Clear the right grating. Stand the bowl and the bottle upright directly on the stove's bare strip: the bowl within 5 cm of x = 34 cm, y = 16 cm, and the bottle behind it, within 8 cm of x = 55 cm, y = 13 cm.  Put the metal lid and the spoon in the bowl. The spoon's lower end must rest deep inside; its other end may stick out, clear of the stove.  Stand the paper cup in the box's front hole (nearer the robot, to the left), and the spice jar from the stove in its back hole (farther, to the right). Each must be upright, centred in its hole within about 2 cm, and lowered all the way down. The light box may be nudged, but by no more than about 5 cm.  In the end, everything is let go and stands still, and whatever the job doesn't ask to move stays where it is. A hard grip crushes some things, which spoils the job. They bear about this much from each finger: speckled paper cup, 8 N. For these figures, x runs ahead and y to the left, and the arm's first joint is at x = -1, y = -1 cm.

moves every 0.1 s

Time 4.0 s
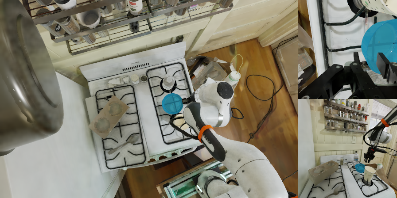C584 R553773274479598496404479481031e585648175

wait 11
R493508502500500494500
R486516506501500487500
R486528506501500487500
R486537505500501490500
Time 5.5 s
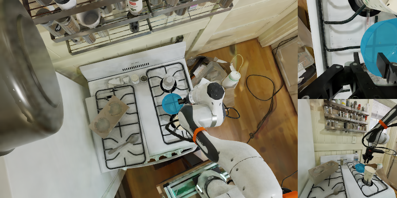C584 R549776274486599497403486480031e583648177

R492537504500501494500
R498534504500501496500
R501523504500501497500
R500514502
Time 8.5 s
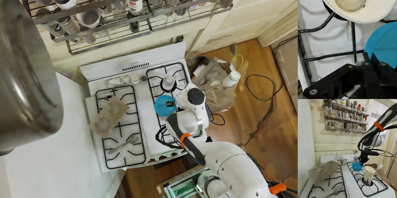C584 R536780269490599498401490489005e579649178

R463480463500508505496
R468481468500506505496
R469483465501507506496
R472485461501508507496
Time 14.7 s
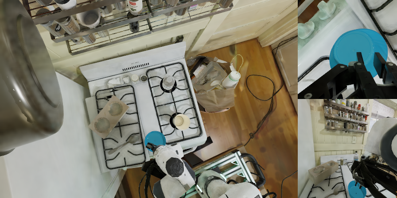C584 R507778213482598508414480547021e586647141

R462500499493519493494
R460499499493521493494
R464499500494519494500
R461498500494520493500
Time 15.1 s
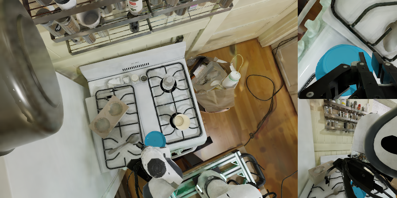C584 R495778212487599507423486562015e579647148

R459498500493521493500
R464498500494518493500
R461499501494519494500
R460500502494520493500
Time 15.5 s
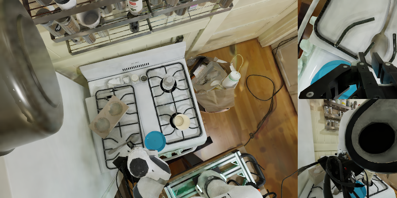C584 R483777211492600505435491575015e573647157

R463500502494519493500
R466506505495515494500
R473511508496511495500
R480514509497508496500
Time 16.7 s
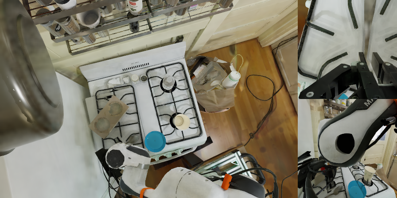C584 R466783213496600499449499586015e563654181

R502503507501503496500
R504501506501502496500
R505500506501502496500
R505500506502502496500
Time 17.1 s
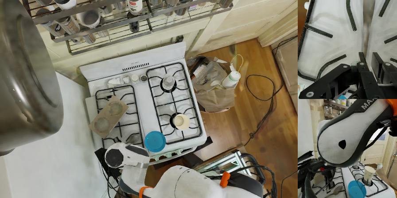C584 R465784213496600499449499586015e563654183

R505500506502502496500
R504500505501502497500
R502500503
R501500502
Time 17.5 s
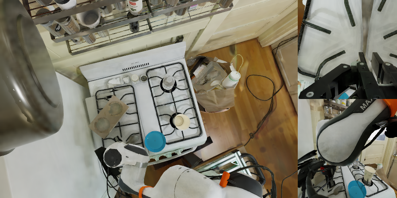C584 R466784214499600500451500587015e562654183

hold
hold
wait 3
R500511500
R499520501
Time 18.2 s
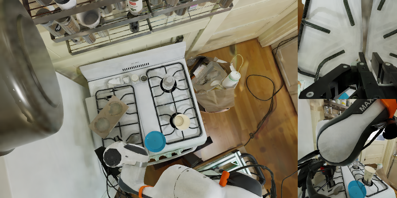C584 R467785214500600500451500587015e562655184

R499521500
R496524500
R493522501
R492520502
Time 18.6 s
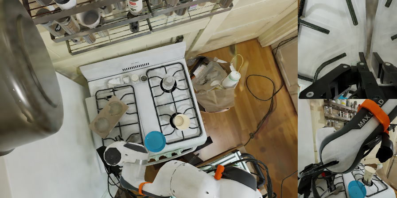C584 R468791214502600500451501587015e560657187

R492517501500500503500
R492514501500500503500
R492512500500500503500
R492511500500500503500
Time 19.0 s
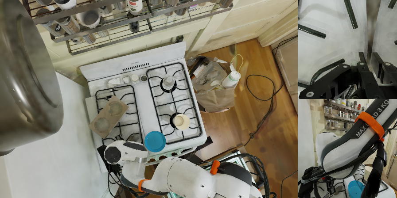C584 R467795215502600499451502587015e558659189

R493511501500500503500
R493511501500500504500
R493509501500500504500
R494506500500500504500
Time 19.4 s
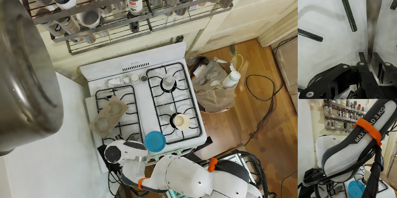C584 R467798215502600499451502587015e556660191

R494503500500500503500
R494501500501500503500
R494501500501500503500
R495501500501500503500
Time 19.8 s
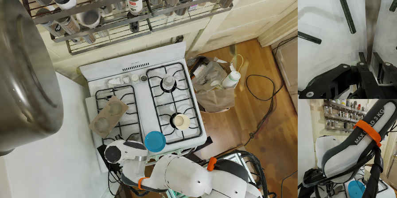C584 R466798215501600500451501587015e556661191

R496501500
hold
hold
R502501499
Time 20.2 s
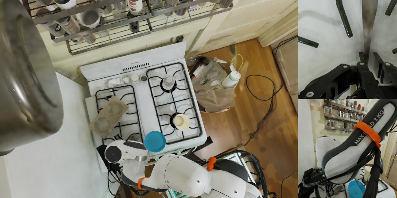C584 R465798215499600500451500587015e556661191

R502501498
R503500499
R502499499
R502499499
R502499499
R502499499
R502499499
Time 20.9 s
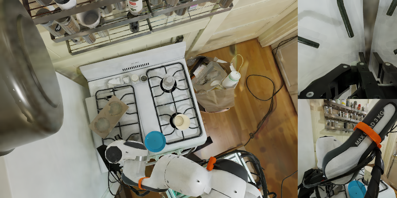C584 R465799215499600500451500587015e556661191

R502499499500500500485
R502499500500500500485
R502499500500500500488
R501499500500500500494
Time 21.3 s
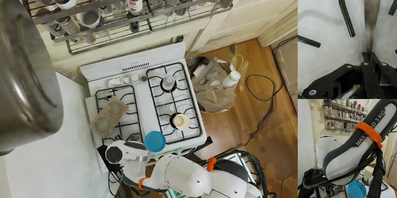C584 R465799215499600500451499587007e556661191

R501499501500500500494
R500499501500500500494
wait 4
R503492502
R506486503
R507476502
R507469501
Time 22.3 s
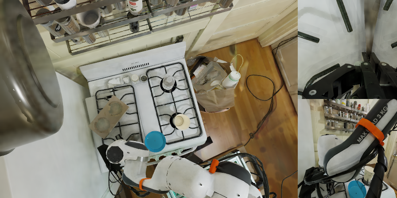C584 R466796216498600501452499588007e558659189

R510458499499498500494
R515451498498498500494
R525456496495498506494
R534464496492498513494
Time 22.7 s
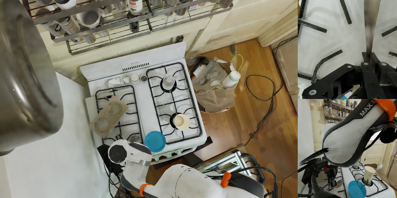C584 R468784215493600496453500588007e564653180

R542476496491497517494
R545484498492497521494
R545488498493498522494
R542488496494498522494
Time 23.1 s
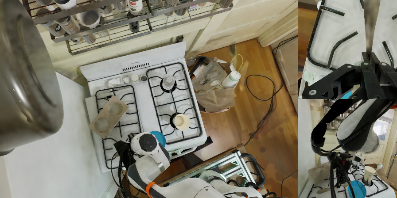C584 R478780214475596484453502588007e571648167

R539488495494498523494
R536487494493497523494
R533496491492496521494
R526503490492495519494
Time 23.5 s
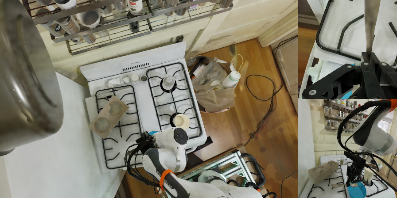C584 R494779215453586479455497589007e576647157

R518508490493495515494
R508512490495495511494
R499512492496496507494
R493512493496496505494
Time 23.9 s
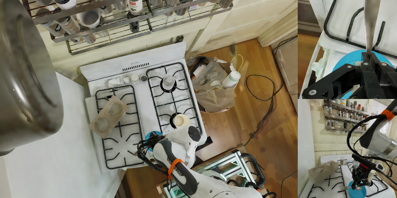C584 R501784214446581476454496589007e577647158

R491511495497496504494
R490510497498497504494
R491510500498497504494
R491510501499498503494
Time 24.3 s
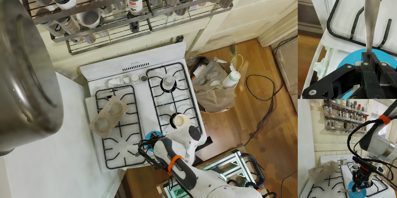C584 R501787213446580475453497588007e576647162

R492510501499498503494
R491510501499498503494
R490507501499498503494
R490504501499498503494
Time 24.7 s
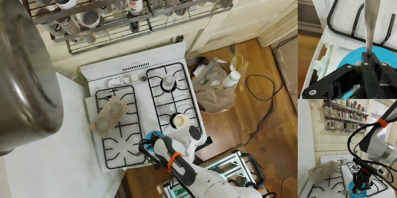C584 R502789213446580474453497588007e576647165

R489501502499498503494
R488500502499498503494
R488499502499498503494
R488499502499498503494
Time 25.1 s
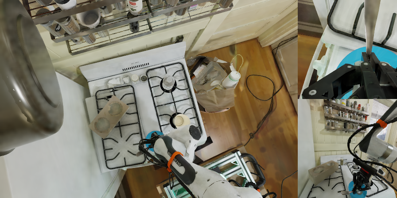C584 R502790213445580474453497588007e575647166

R488499502499498502494
R490499501
R493500500
R497500498
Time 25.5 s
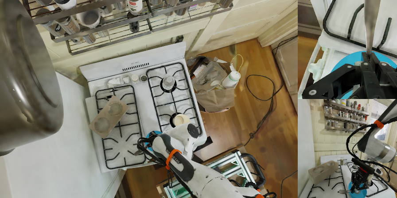C584 R499790214444579473452496588007e575648168

R499500498
R501499498
R501498499
R502498499
R502498499
R502498499
R502498499
R502498499
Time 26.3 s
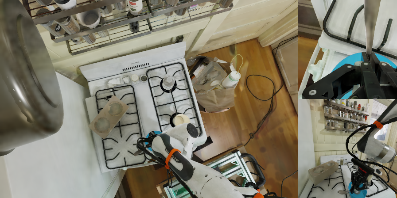C584 R499790214444579473452496588007e575648169

R502498499
R502498499500500500514
R502498499500500500513
R502499499500500500513
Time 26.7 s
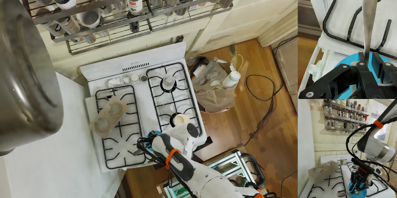C584 R499790214444578473452496588018e575648168

R502500498
R502501498
R502501498
hold
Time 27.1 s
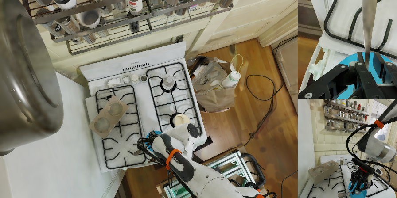C584 R499790213444578473452496588020e575648168

hold
hold
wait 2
R505483508501499499500
R511467515502498498500
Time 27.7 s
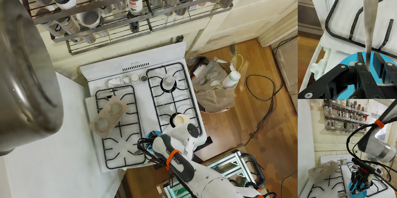C584 R500789213445579472450497587020e575647166

R508464529505496495505
R501466541509494493505
R494474542510494493500
R488483544509492492505
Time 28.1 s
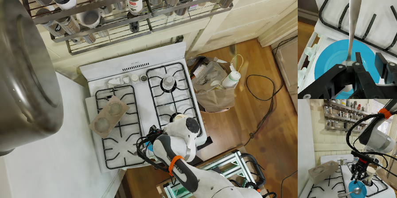C584 R503779223453585476444493582026e578647161

R485490547509491492505
R484495548509492492500
R480498551509492492505
R478500554510491492505
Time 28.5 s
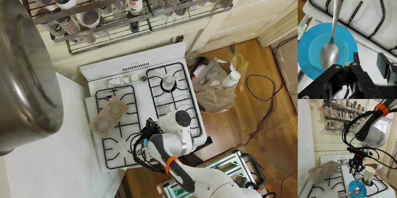C584 R502775234465592481435491575033e577647165

R477501552510492493500
R475501554510491493505
R474501555510491493505
R474502553510492494500
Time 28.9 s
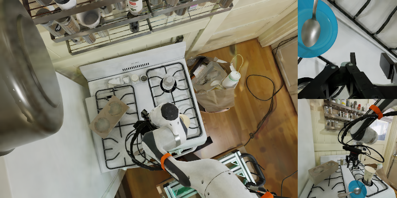C584 R500773245476596487427491568040e575648172

R473502554510491494505
R473503554510491494505
R473503551509491494500
R472503550508490494505
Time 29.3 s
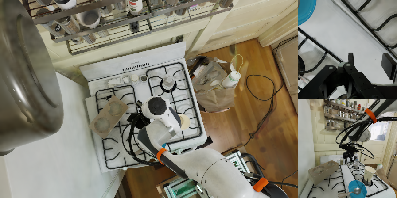C584 R496771261487599499419490558046e573651181

R473503550508490493505
R474504547507490493500
R474504549508490492505
R474504550508490491505
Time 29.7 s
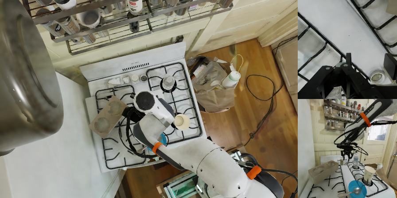C584 R493768275496600508413492548053e570654189

R474506547508490492500
R473508548507490492506
R473511549507490492506
R474512549507491492500
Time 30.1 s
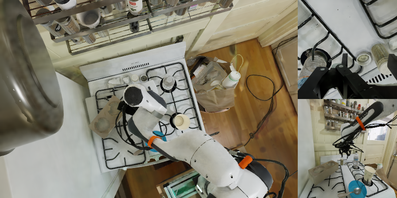C584 R490766288504598518408496539061e566659195

R476514537505493495500
R477519532502495497500
R479521527501496498500
R480522526500497498500
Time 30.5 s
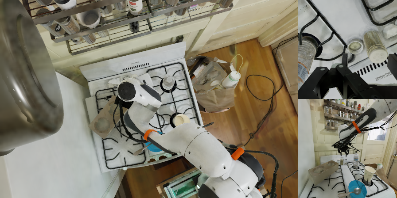C584 R487766297507597523407498536061e562663200

R481522523500497498500
R481522520499497499500
R482521516499496499500
R483520514499496499500
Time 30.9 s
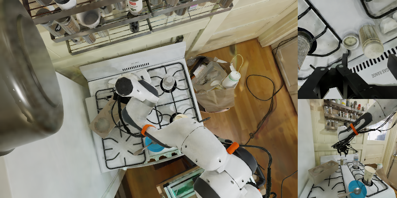C584 R485768302508597524407498536061e560667204

R485520513499496499500
R485520512499496499500
R485520512499496499500
R486519509499496498500
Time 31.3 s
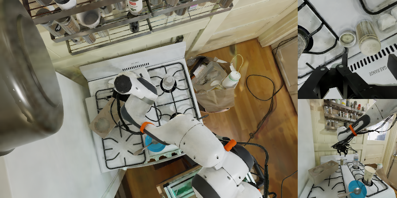C584 R484769305508597525407498536061e559669206

R487518506499496499500
R488518503499496499500
R489517502498496499500
R489517502498496499500
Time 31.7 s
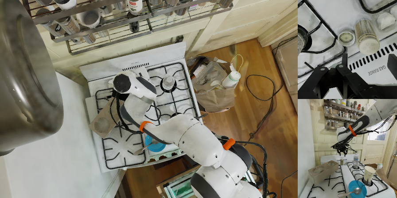C584 R484769305508597525406499535061e558670207

R489517502498496499500
R490516502499496499500
R492512501
R496506501
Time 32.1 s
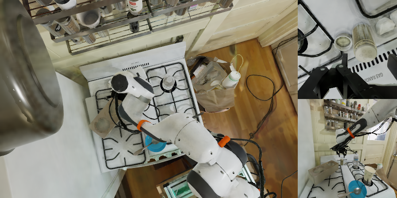C584 R481774305509597524405501532061e556673208

R498500502
R500496501
R501496500
R501498499
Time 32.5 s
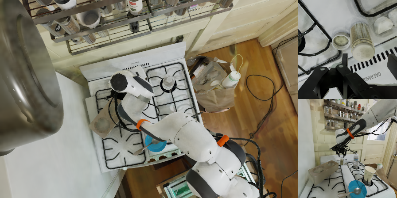C584 R481773306508597524405500532061e555674209

R502499498
R502499498
R502499498
R502499497
R502499498
R502499498
R504513502
R505526506
R505534508
R502537511
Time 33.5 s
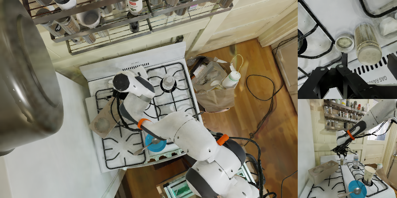C584 R483778307509597524405501532061e555674210

R498530510
R496522508
R494513507
R494508507
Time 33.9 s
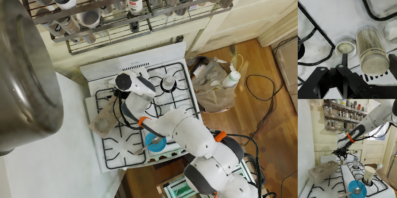C584 R484784308509597523405501532061e555677211

R494506507
R494505506
R494505506
R494505506
R494505506501500501460
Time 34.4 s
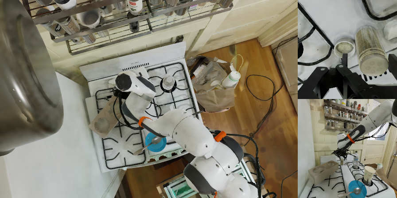C584 R483784308508597524405501531059e555677212

R495504505501501501460
R496502504500501501460
R498501503500501500460
R499501501500501500460
